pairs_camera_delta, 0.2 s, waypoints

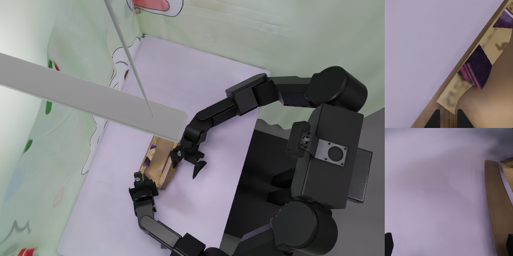R -31 168 1281, -26 90 36, -83 -39 39, 90. L -200 195 1303, -19 -57 80, 97 -23 6, 13. Camera 1334, 0 -25 -97

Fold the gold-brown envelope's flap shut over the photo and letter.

R: position x=-2 y=-6 z=-9 rotation rx=+0.1 ry=-1.8 rz=+0.9 grip=-1 | L: position x=+1 y=+3 z=+5 rotation rx=-0.8 ry=+0.8 rz=-0.4 grip=-1
